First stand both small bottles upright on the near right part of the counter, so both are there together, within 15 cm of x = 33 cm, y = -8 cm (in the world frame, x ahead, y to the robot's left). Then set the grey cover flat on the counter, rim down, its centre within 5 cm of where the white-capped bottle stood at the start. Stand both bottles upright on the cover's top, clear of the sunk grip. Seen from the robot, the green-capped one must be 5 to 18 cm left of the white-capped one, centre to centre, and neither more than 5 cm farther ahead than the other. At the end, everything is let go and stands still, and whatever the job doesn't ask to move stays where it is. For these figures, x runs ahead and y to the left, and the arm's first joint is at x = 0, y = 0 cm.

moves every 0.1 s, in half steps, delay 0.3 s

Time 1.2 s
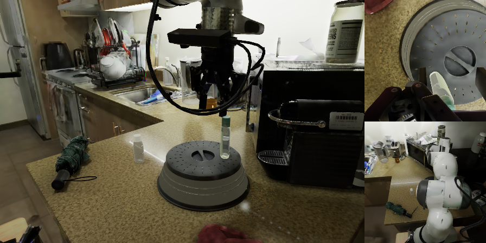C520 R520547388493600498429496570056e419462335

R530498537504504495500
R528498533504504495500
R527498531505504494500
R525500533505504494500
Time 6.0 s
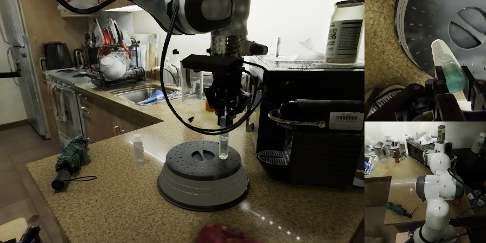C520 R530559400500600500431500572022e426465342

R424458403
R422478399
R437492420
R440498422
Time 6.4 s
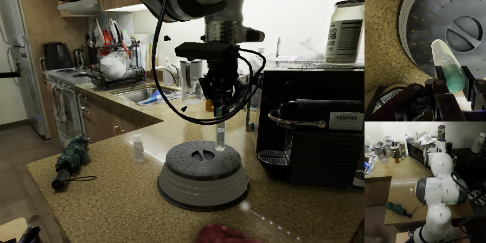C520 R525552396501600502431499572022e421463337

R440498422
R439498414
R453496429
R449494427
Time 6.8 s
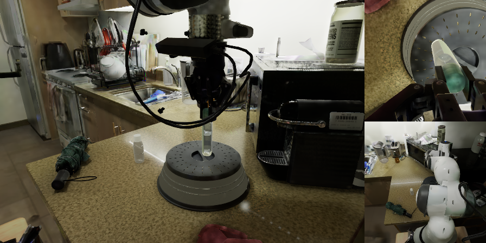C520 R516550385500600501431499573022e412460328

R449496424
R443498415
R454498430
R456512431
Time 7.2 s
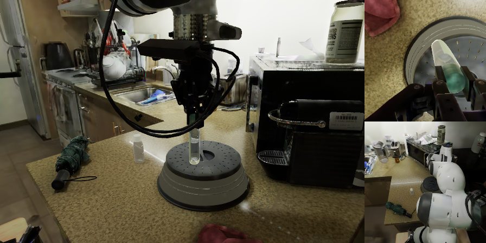C520 R507550375499600500432499573022e402459320

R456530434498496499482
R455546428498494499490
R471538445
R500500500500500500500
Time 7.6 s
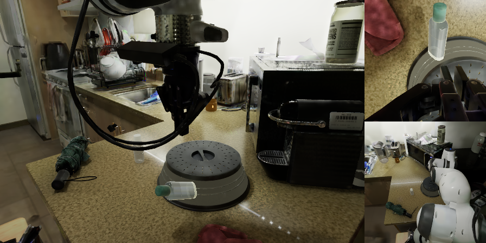C520 R500552367499600500432499574007e395460314

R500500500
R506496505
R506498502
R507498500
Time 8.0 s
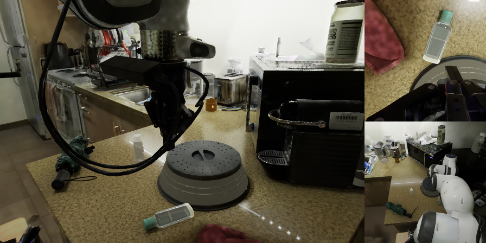C520 R494557362499600500432499574000e390461311

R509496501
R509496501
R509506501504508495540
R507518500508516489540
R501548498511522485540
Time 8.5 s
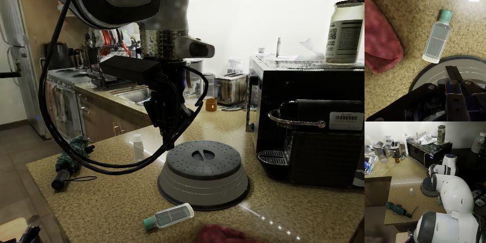C520 R494557362499600500432499573000e390461310

R492572494512524484540
R490562490509518487540
R487568488507516487540
R489572487507516487531
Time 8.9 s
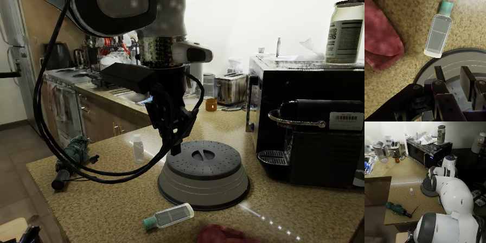C520 R495560363504600503437500578029e389461310

R491582489507516487521
R489592487506516485511
R492596487506518485500
R497594488505516486500
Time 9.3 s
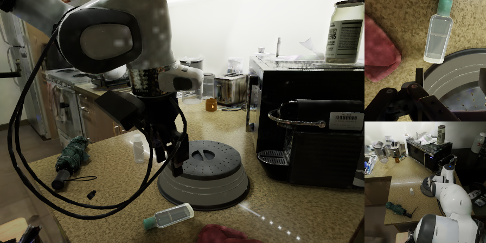C520 R493573363511599509445499584073e388461310

R499588487503514490500
R505578489500512493500
R508568489497510493500
R511554491496506495500
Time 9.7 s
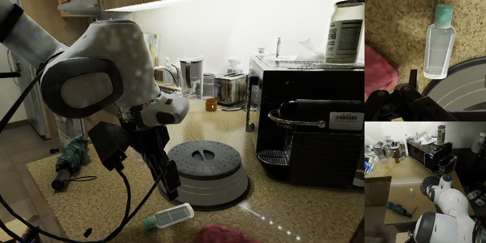C520 R491584363519597512452498588074e390461311

R511546491
R510540493
R510536493
R510532493
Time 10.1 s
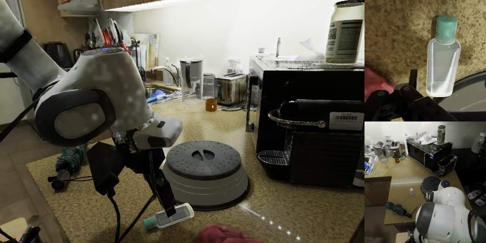C520 R491594363523597513456498590074e396459316

R510530493
R510524493
R509524494
R509524494
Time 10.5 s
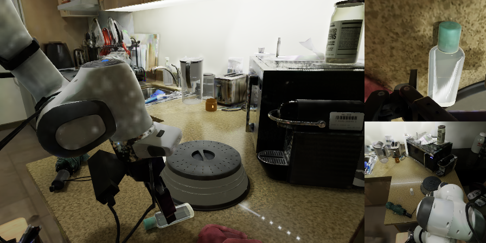C520 R491597362523596513456499590074e400459319

R509522494
R509518494
R508514496
R510510497
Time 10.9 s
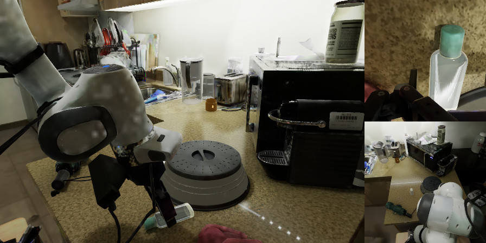C520 R491600362523596512457499590074e402459320

R510508497
R510508497
R510506497
R510502497
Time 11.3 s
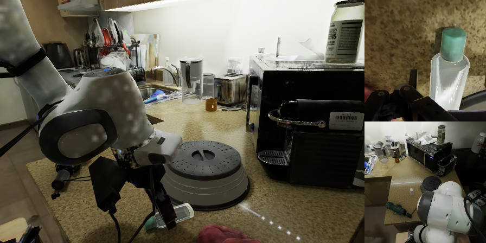C520 R491601362523597512457499590074e404459321

R508500499
R507498497
hold
hold
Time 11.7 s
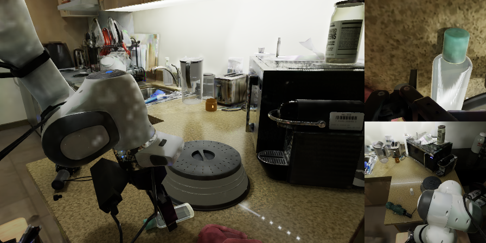C520 R492602362523597511456500590074e405459322

hold
hold
hold
hold
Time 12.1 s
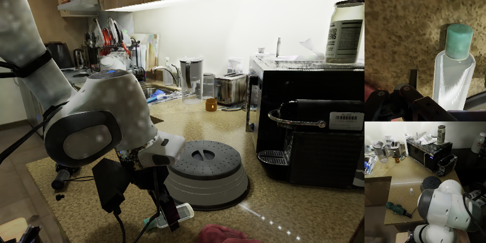C520 R492602362523597511456500590074e406459323

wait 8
R496500499
R496500499
R496500499502500501460
R496500499502500501460
R496500502502500501460
R495500504500500500460
R495498506500498500460
R496498505500500500460
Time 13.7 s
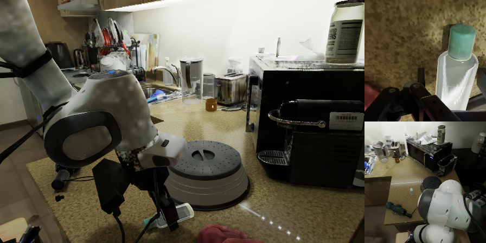C520 R493602361523597511457500590054e406459322

R496498505500500500461
R498498503500500500461
hold
hold
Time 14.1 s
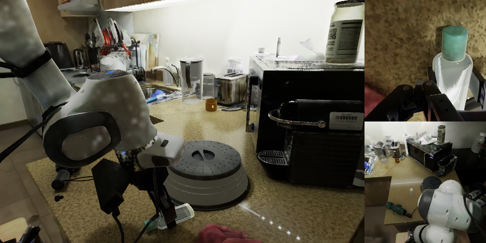C520 R492602361523597511457500590039e406459322

hold
hold
R501490498
R501480496
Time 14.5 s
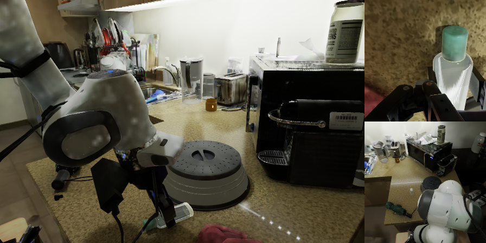C520 R492602362523597511456500590039e405459322

R498458496
R496440492
R494426491489492502490
R491418489476480502490
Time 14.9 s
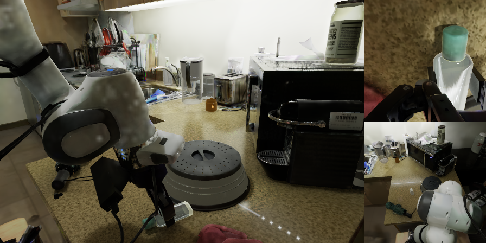C520 R491601362522597511456500590039e403459321

R494420488466472503490
R498426486460468504490
R503442485458468504490
R510456483457466506490
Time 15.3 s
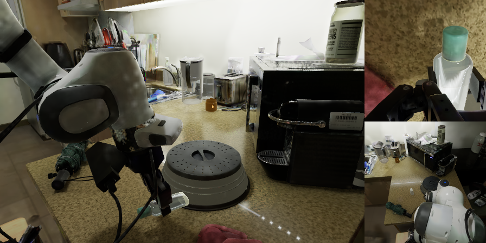C520 R488590361519598505449506586039e392460316

R518466481457464506490
R524474480455462507490
R528478481455462507490
R531484481454460509490
